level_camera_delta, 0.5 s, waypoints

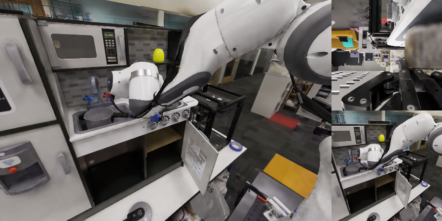R 68 279 640, 71 40 58, -63 0 78, 5. Camera 859, 2 48 88, 100 -5 0

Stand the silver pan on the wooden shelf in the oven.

R501472500500500500495
